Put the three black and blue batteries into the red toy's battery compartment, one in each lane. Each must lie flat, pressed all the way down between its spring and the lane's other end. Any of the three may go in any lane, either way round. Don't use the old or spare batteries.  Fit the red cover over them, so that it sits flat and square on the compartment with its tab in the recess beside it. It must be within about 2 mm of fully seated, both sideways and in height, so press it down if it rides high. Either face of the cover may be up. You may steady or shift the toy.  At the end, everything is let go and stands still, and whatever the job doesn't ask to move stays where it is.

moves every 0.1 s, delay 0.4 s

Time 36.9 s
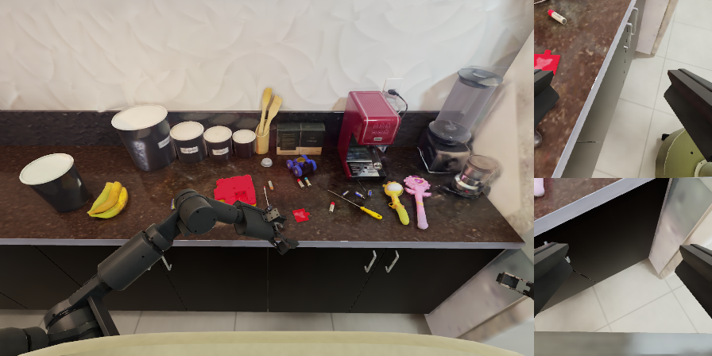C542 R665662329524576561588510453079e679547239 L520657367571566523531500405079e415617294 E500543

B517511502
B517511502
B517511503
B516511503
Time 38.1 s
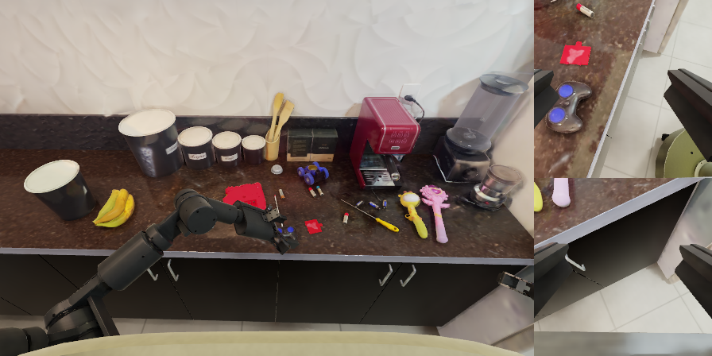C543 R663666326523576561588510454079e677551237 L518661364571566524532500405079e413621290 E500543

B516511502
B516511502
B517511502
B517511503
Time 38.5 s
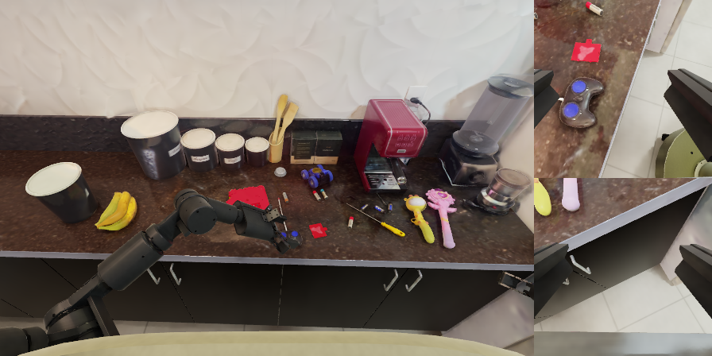C543 R663665327523576561589510455079e679550238 L518660363571566525533500405079e414619288 E500543

B517510503
B516510503
B516510503
B516511502
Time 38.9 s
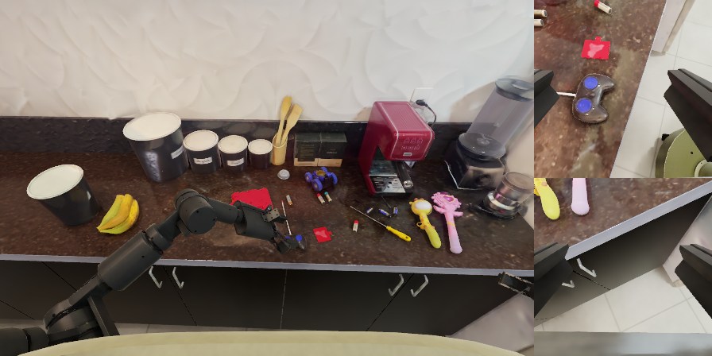C543 R664664324524576561588510453079e678549234 L520659363571566523531500405079e414618290 E500543

B516511502
B517511502
B517511503
B517511503
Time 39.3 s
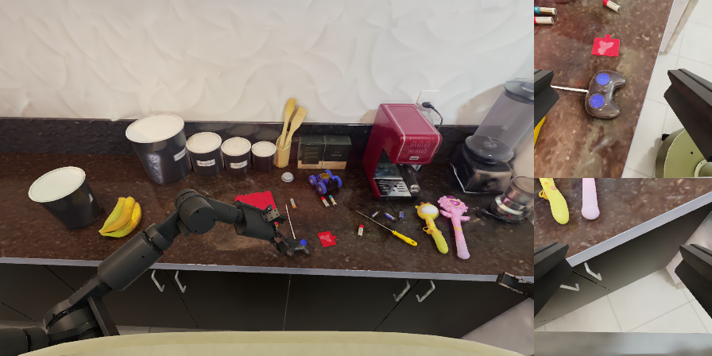C543 R666665326523576561589510455079e681550237 L520660362571566524533500405079e416620288 E500543

B516511503
B516511503
B516511502
B516510502
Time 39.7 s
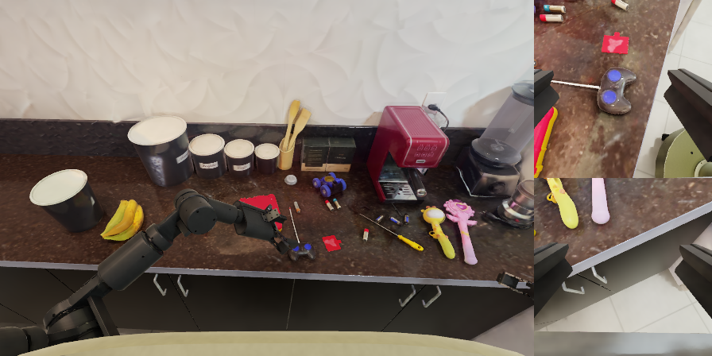C543 R662667326524576561588510453079e676552236 L518662364571566523531500405079e412621291 E500543

B517510502
B517510503
B517511503
B516511503
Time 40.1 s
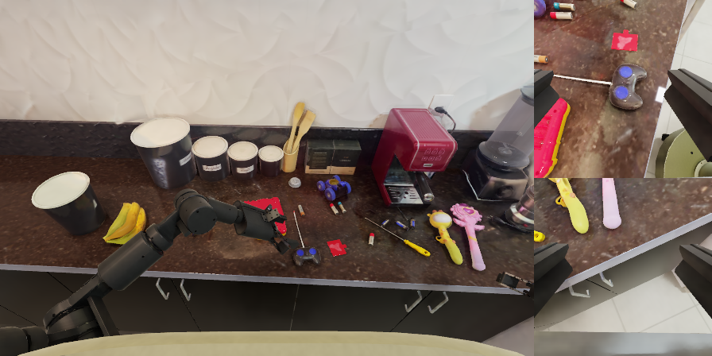C543 R663670324524576561588510453079e677554235 L518664362571566523531500405079e413624289 E500543

B516511503
B516511502
B516511502
B517511502
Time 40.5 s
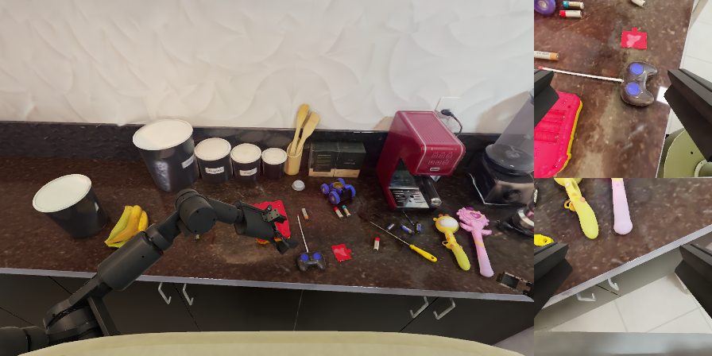C542 R666664326523576561588510454079e680549236 L521659363571566524532500405079e416619290 E500543

B517511503
B517511503
B517511503
B516511503
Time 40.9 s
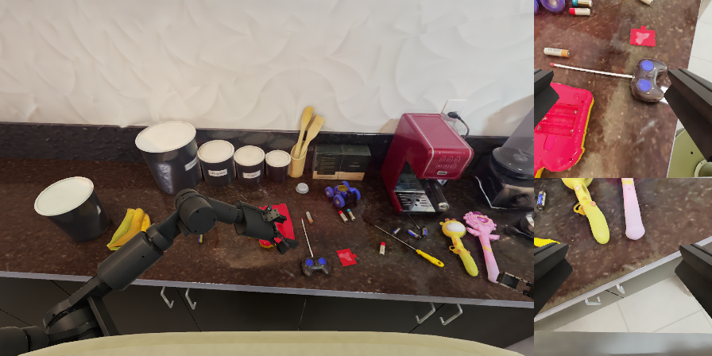C543 R659664327523576561588510454079e673549237 L514659365571566524531500405079e409619291 E500543

B516510502
B516510502
B516510503
B516511503
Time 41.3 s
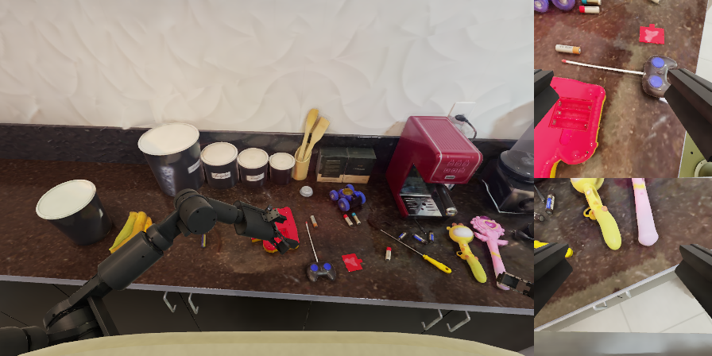C543 R665668327523576561588510454079e680553238 L520663364571566524532500405079e415622290 E500543

B517511502
B517511502
B517511503
B517511503
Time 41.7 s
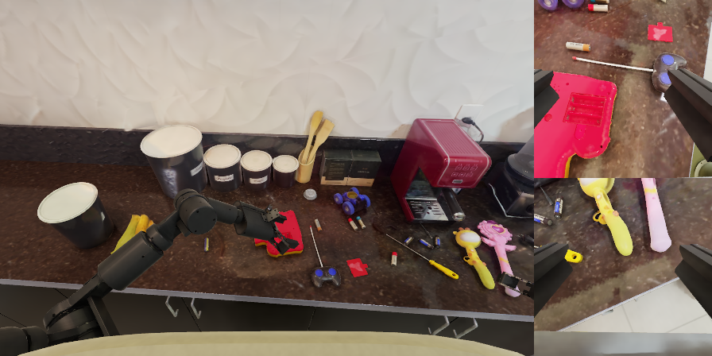C543 R663666326523576561588510454079e677550237 L518660364571566524531500405079e413620291 E500543

B516511502
B516511502
B516510503
B516510503
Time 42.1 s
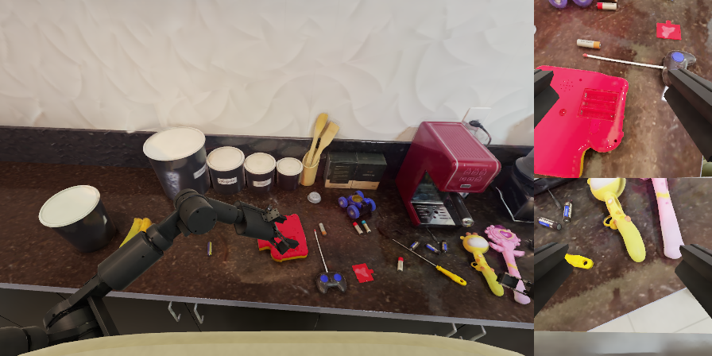C543 R661664326523576561588510454079e676548236 L517658364571566524531500405079e412618290 E500543

B517510503
B517511502
B517511502
B517511502
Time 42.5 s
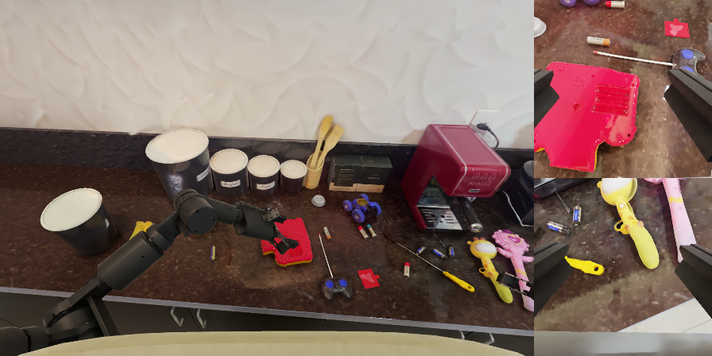C543 R664668326524576561588510453079e677553236 L519663364571566523531500405079e414622291 E500543

B516511503
B516511503
B516511503
B516510503
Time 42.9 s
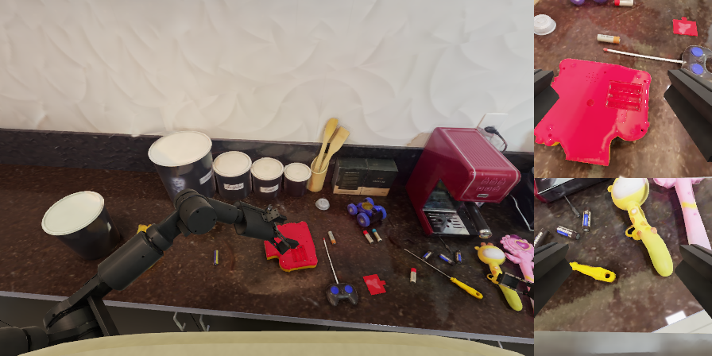C543 R663668324523576561588510454079e678553235 L518663361571566524532500405079e414622287 E500543

B517510502
B517510502
B517511502
B517511502
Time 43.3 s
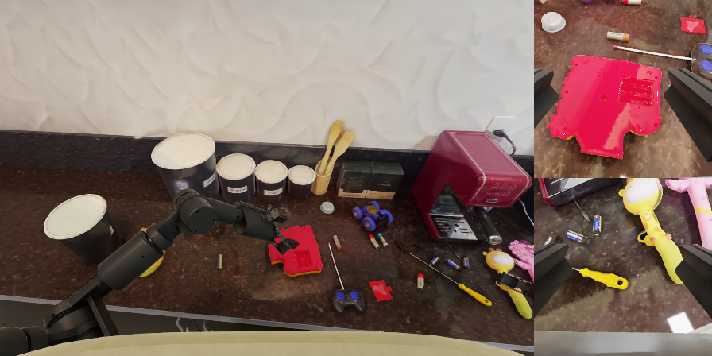C543 R664666323523576561588510454079e678550234 L519660361571566524532500405079e414620288 E500543

B516511503
B516511503
B516511503
B512508502
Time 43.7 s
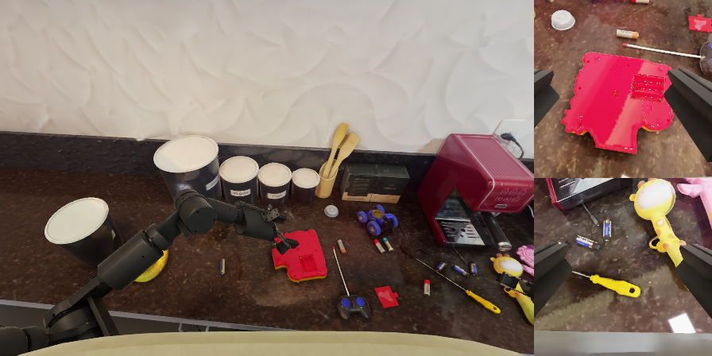C543 R663667324523576561588510454079e678552235 L518662361571566524532500405079e414621288 E500543

B508505501
B504503501
hold
hold
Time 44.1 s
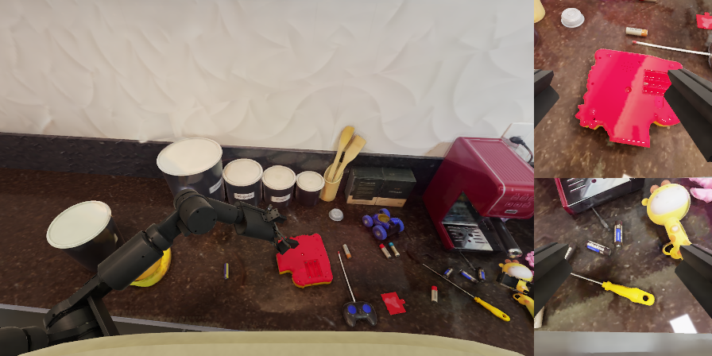C543 R665666326523576561588510454079e680551236 L520661363571566524532500405079e415620288 E500543

hold
R501504502500500500460 L502505501500500500460
R502507504500500500460 L503511501500500500460
R501509504500500500460 L504513501500500500460
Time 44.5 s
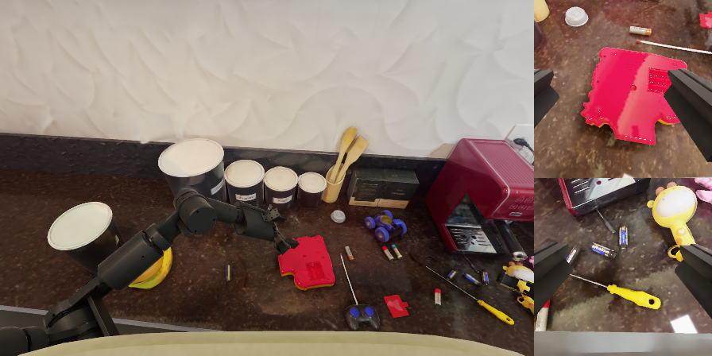C543 R665666326523576561588510454079e680551236 L520661362571566524532500405079e416620288 E500543

R501509504500500500478 L504513501500500499472e491497506
R501508504 L503513501500500499491e488495509
R501508504 L502513501
R501509505 L503513503
R501509505 L504513503
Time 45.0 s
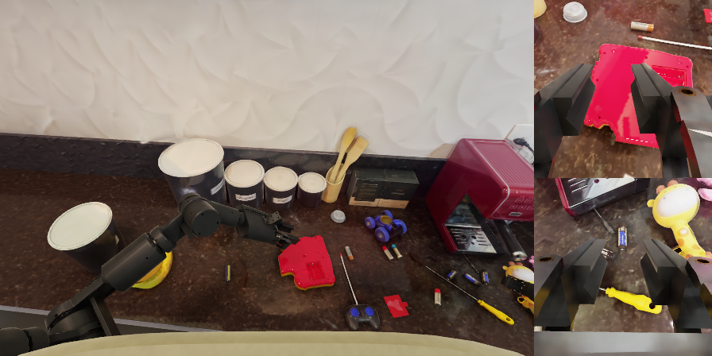C543 R666669327523575561588510454026e680552239 L521665363571566524532500405026e416620288 E500543

R501509505 L503512503e497495507
R500507504 L502509502e494494508
R500507504 L502509503
R501508505 L503512502
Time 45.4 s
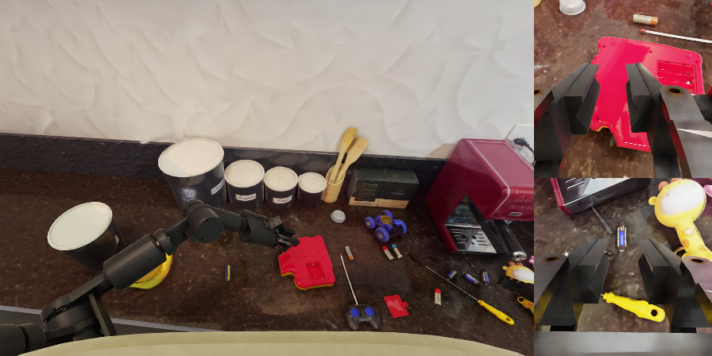C543 R667672329523575561588510454025e680554243 L522671364571566524532500405022e414619290 E500543

R501507505 L503513502
R501507504 L503511502
R501507504e499500511 L503510502
R500504503e499498509 L502506501e498496505
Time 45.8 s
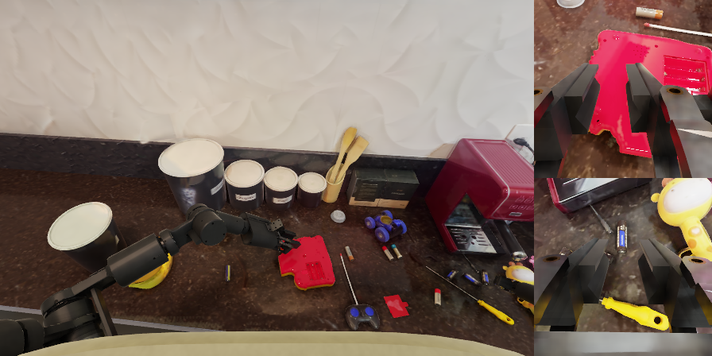C543 R667676331523576561588510454025e680556246 L523676365571566524532500405022e414618292 E500543

R500505502 L501504500e496497505
R501506504500499500500 L499506500
R501507504 L500506500
R501506503 L500506500
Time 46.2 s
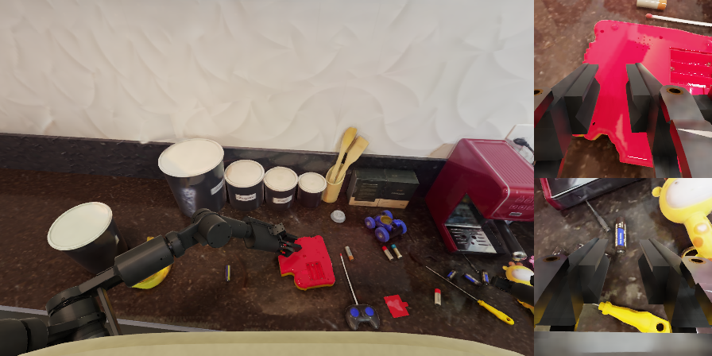C543 R668679332523576561588510454025e679557250 L525680366571566524532500405022e416617292 E500543

R500506503 L500505500
R500505503 L500504500
R500504502 L500503500
R500504502 L500502500
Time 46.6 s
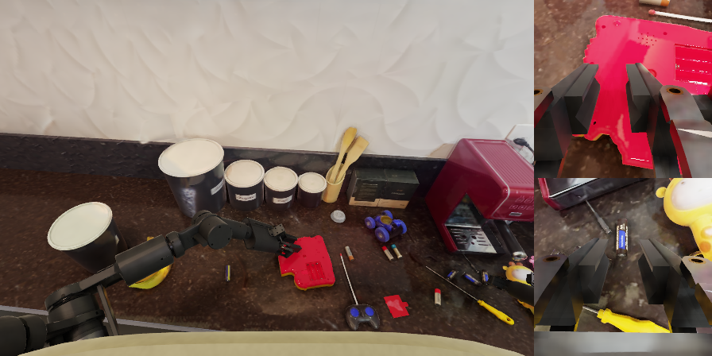C543 R668681334523576561589510455025e679558252 L525682366571566524532500405022e415616293 E500543

R500504502 L499502499
R500503502 L498501499
R501503502 L499501500
R501504502 L499502500
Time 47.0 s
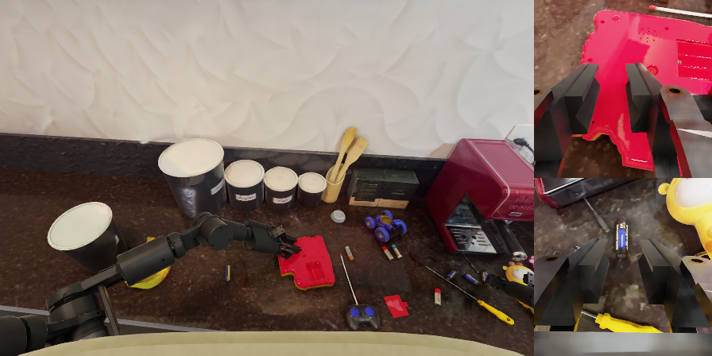C543 R668683335523576561589509455025e678559254 L525684366571566524532500405022e416616293 E500543

R500504502 L498502499
R500503502 L498502499
R500503502 L499502500
R500503502 L498501500
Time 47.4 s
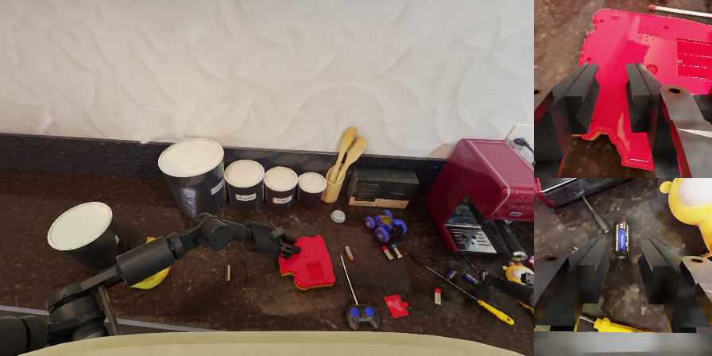C543 R669685336523576561589509455025e678560255 L525684366572566524532500405022e416616293 E500543

R500504501 L498502499
R500504501 L498503499
R500503501
hold
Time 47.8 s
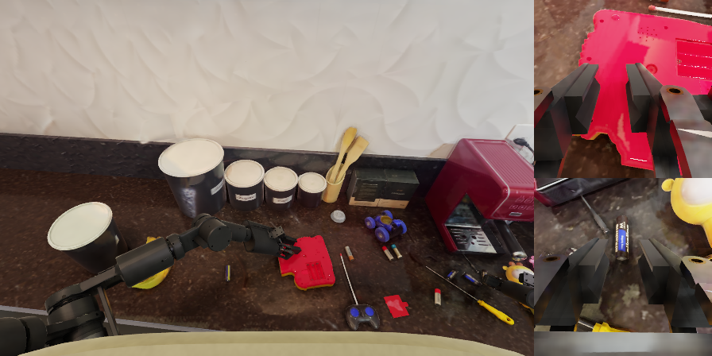C543 R669686337523576561589509455025e678561257 L524684366572565524532500405022e415617293 E500543

hold
hold
hold
R500500503
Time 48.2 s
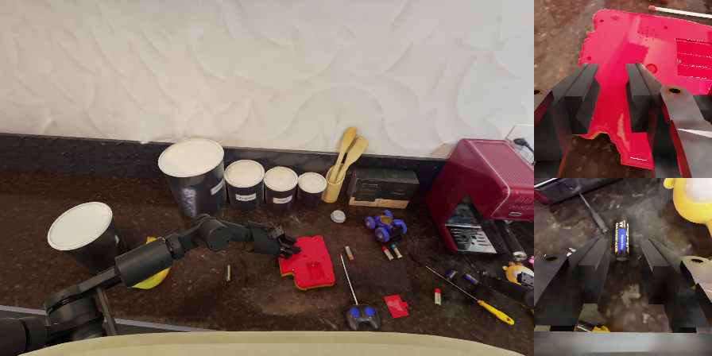C543 R669687338523576561589509455025e677562258 L524684366572565525532500405022e415617292 E500543

R500499505
R500499505
R500502504
R501503503
R501503503
R500504502
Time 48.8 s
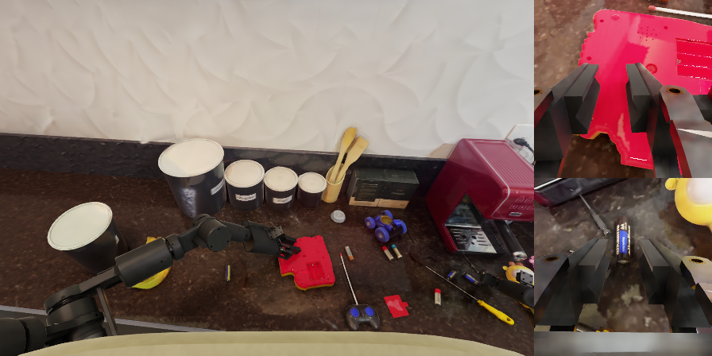C543 R669687339523576561589510455025e677562258 L524684366572565525532500405022e415617292 E500543

R500504502
R501503502
R501503503
R501503503
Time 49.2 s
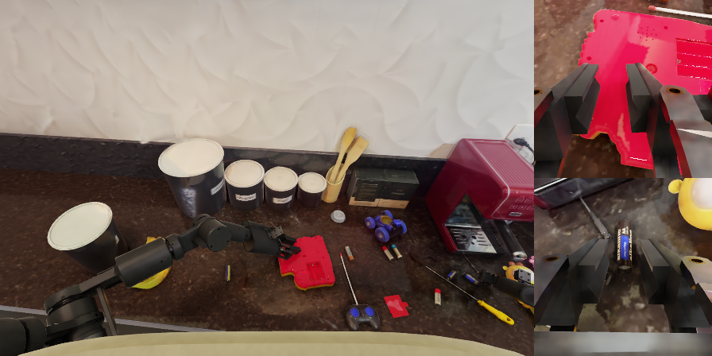C543 R670688340523576561589510455025e677563259 L524684366572565525532500405022e415617292 E500543

R500503502
R500504502
R500503502
hold
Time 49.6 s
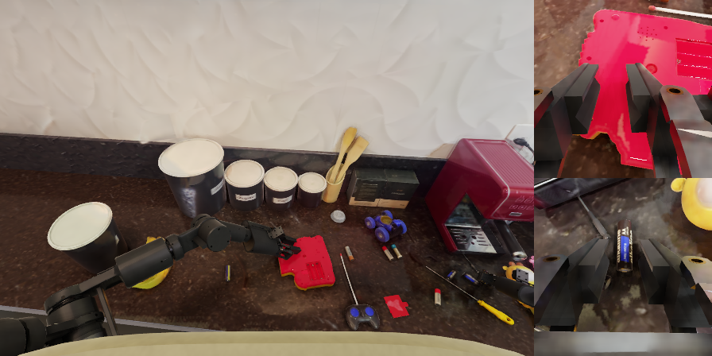C543 R670690341523576561589509455025e676564261 L524684366572565525532500405022e415617292 E500543

hold
hold
hold
R500500500500500500475
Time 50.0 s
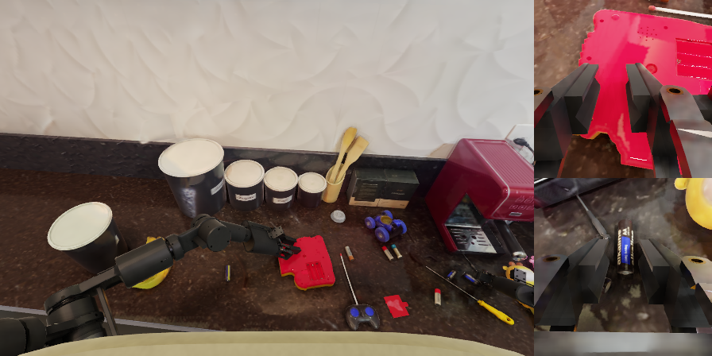C543 R670691342523576561589510455025e676565261 L524684366572565525532500405022e415617292 E500543

R501500500500500500475
R500500500500500500485
R500500500500500500488
R501500500500500500489
R500500500500500500489
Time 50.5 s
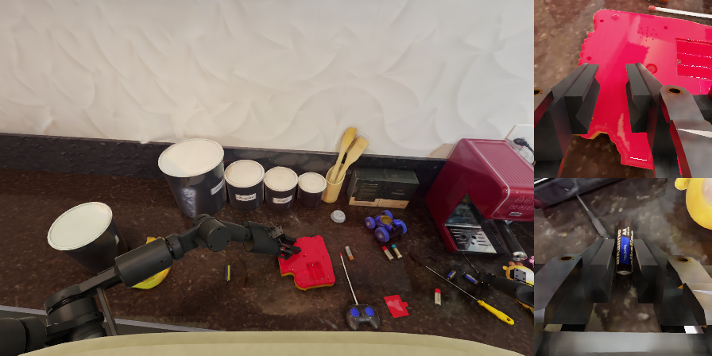C543 R670691342523576561589510455014e676565262 L524684366572565525532500405022e415617292 E500543

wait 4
R498496495
R497492491
R496491491
R496491491
R497491490
R497491490
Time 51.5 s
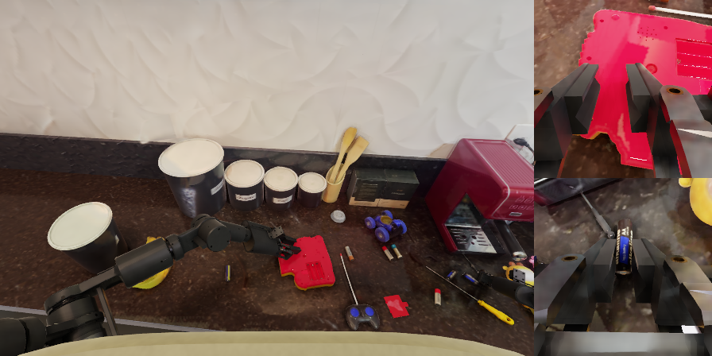C543 R668690341522576561589510456013e676565261 L524684366572565525532500405022e415617292 E500543

R498494494
R498494495
R496492492
R496491490
